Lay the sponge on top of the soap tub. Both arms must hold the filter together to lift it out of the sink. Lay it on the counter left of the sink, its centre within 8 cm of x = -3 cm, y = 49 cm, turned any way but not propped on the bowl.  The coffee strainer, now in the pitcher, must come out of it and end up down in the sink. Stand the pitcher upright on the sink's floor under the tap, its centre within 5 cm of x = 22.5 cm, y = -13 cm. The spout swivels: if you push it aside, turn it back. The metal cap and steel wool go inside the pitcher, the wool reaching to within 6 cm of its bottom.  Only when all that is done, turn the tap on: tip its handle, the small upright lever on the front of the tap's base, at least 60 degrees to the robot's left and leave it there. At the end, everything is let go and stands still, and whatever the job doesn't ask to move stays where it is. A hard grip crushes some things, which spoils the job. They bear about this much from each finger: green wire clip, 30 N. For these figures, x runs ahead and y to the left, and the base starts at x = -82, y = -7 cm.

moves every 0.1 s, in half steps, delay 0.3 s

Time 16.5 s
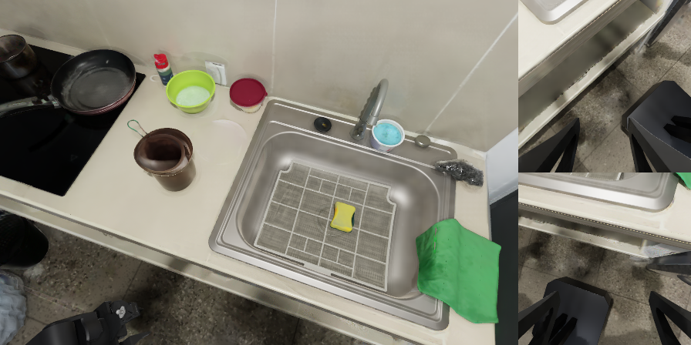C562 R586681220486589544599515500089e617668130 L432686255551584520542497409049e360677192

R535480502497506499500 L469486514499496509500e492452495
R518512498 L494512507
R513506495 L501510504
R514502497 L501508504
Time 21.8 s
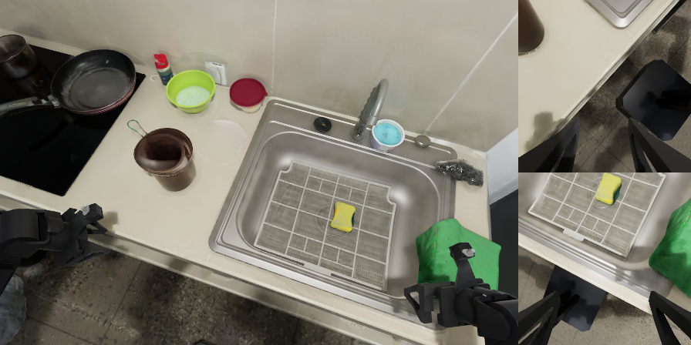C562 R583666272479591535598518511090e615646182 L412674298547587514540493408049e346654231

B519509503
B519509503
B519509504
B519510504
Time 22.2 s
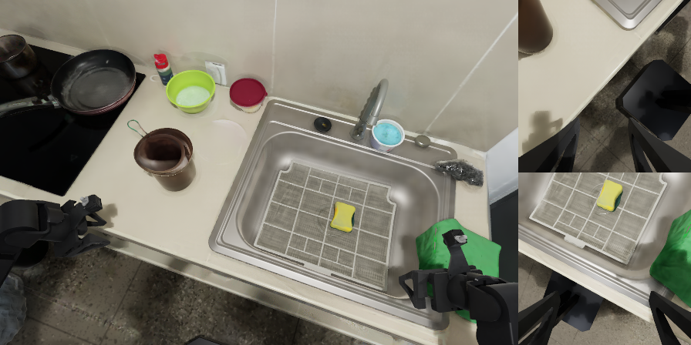C562 R581666277479591535598518511090e614646188 L411674303547587514540493409049e345654236

B519510503
B519510503
B519509503
B519509503
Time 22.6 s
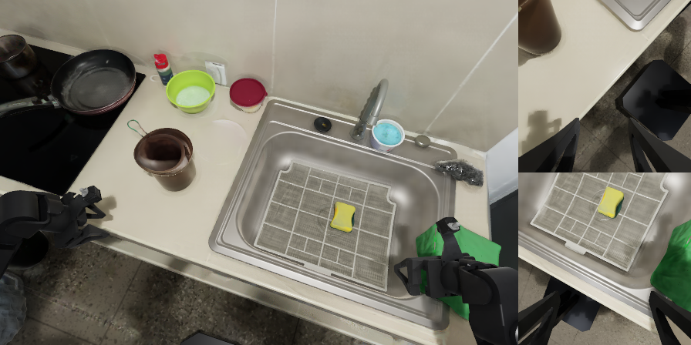C562 R580666283479591535598518512090e613646194 L409674307547587514541493409049e343654240

B519509503
B519509504
B519509504
B519509503
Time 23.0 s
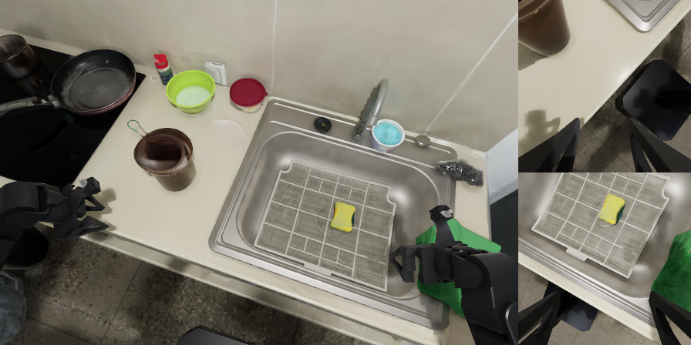C562 R578666289479591535598518512090e612646200 L408674312547587515541493409049e342654244

B518509503
B518509503
B518509503
B519509504
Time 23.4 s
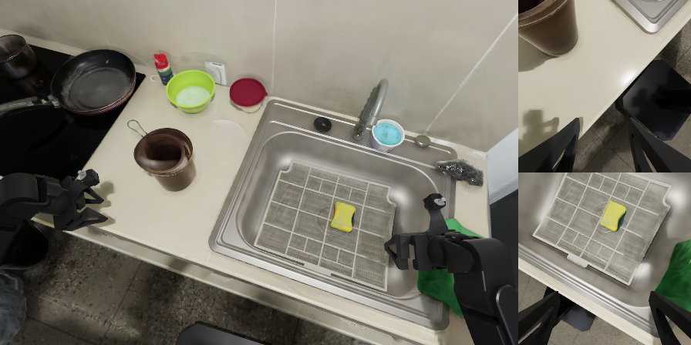C562 R577666295479591535597518513090e612646206 L406674317547587515542493409049e341654248

B519509504
B519509504
B519509504
B519509503
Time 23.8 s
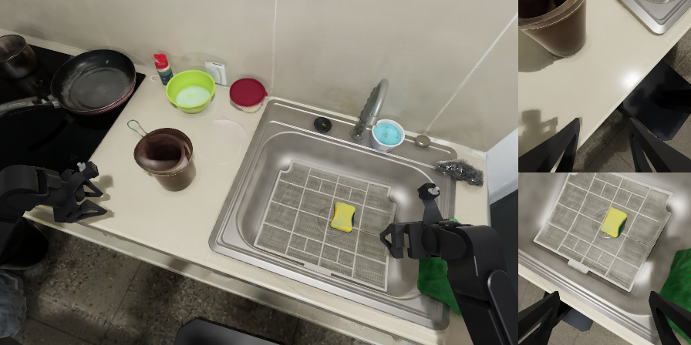C562 R575666300478591535597518514090e611646212 L404674321547587515543493410049e340654253

B519509503
B519509503
B519509503
B519509503
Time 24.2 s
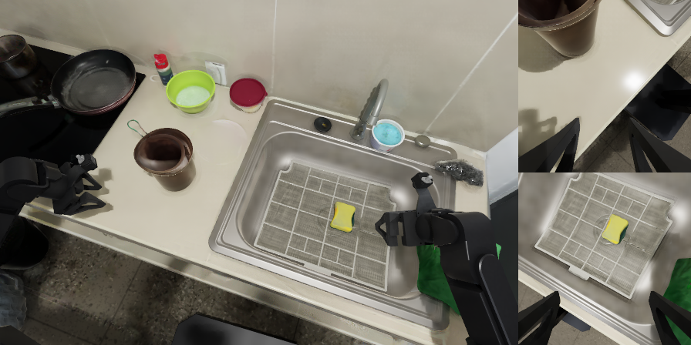C562 R574666306478591534597518514090e610646218 L403674326546587516543493410049e339654257

B519509503
B519509504
B519509504
B519509503
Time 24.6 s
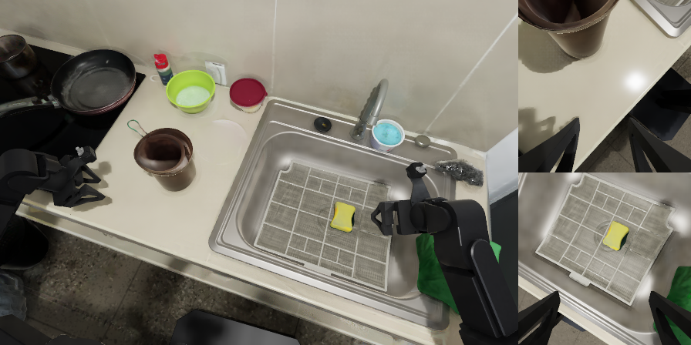C562 R573666312478591534597518515090e609646224 L401674330546587516544493410049e338654261

B519509503
B519510504
B519510503
B519509503
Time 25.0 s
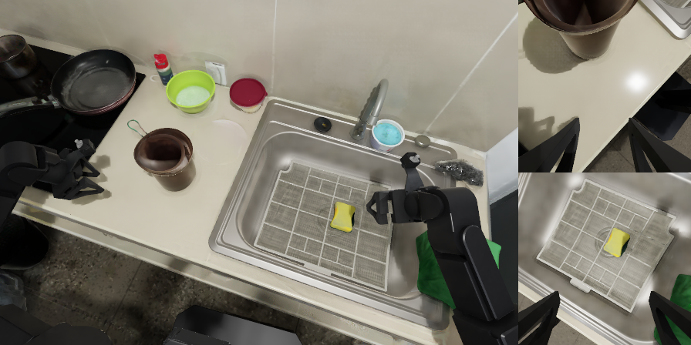C562 R571666317478591534597518515090e608646230 L400674335546587516544493411049e336654265

B519509503
B519509503
B519509504
B519509504
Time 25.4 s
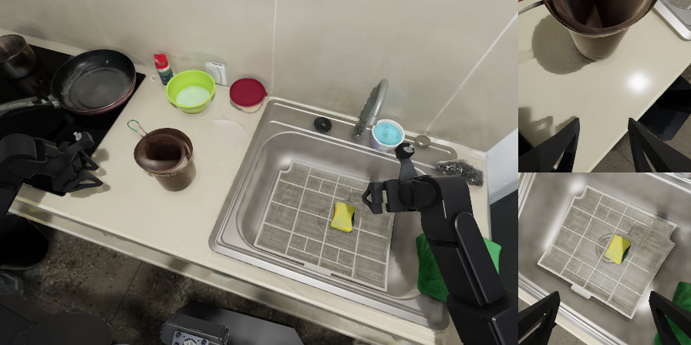C562 R569666323477591534597518516090e607646236 L398674340546587516545493411049e335654269

B514507503
B510505502
B506503501
hold
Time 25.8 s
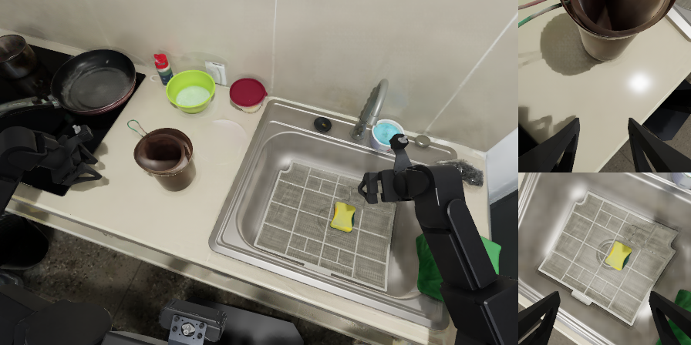C562 R568666329477591534597518517090e606646241 L396674344546587517545493411049e334654273

hold
hold
hold
R499516494501506498500 L512510499506494492500
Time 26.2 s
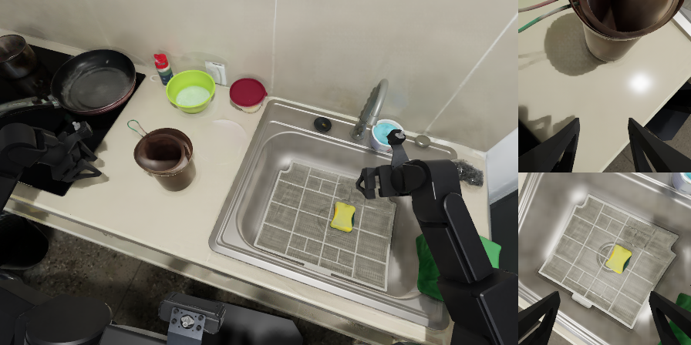C562 R567666330477591534597518517090e605646243 L396674345546587517546493411049e333653274

R495532487505514495500 L526524496513488487500
R485556473504518491500 L528542481516484490500
R483566463505522488500e507490470 L537534473522486491500e490386449
R482548469502512491500e505480476 L527526469512494497500
R483546465502510489500 L529528468510494498500
R486542475510522491500 L546528485521488485500
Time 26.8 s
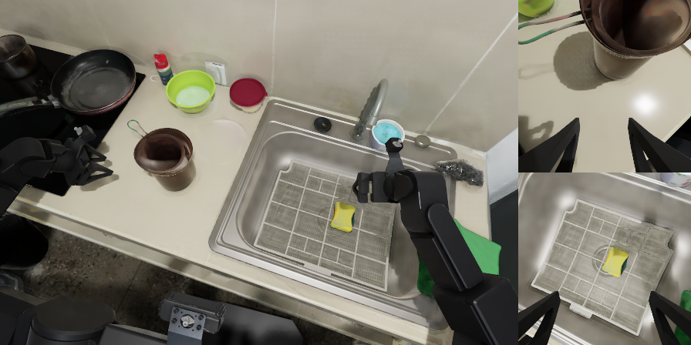C562 R566676329487590542599514501090e606647241 L402680348555575536557498418049e332645268

R484544469504512493500 L535538465508496492500e507448496
R478556466501510494500 L536540461506496492500e507462504
R489554472506522490500 L540532478518488488500
R480552470501512494500 L541524472512494491500
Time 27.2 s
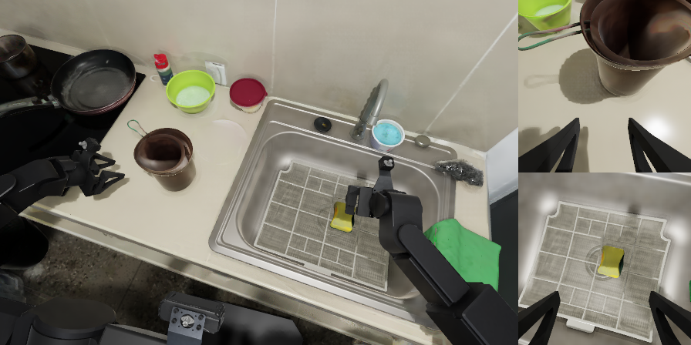C562 R563686324497590544599508491090e606647239 L407685345556567548563502423049e332633266

R472556478501508496500 L545534463505496488500
R477558491507514494500 L544534477515492484500
R470566487499510496500 L548540470508496484500
R476568495500504498500 L553542465506494482500
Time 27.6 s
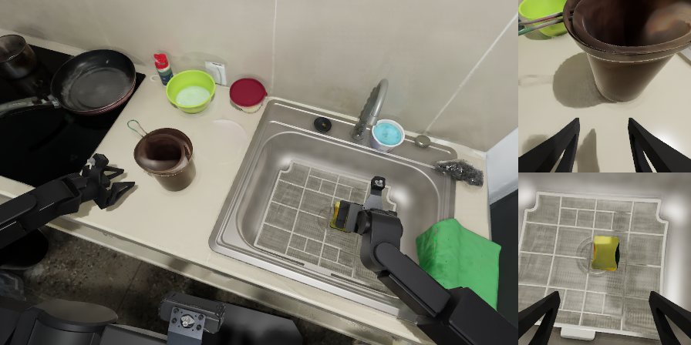C562 R565694320511586549597503474090e606652241 L410689346554555563572507431049e333632268

R489560513503504497500 L547530474513492485500
R496564511498508499500 L552534469510496481500
R497536515 L539522472503498487500
R501530514 L530518478502498491500
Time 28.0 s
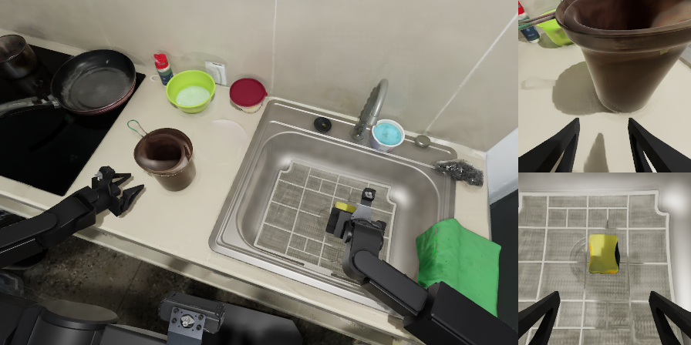C562 R562708319516585550595500468090e604658246 L416695345553543574579508439049e332641271

R504528518 L527510485506498492500
R504530518 L532520480503498487500
R502520518 L528514479502498489500
R502514516 L523510482501500494500
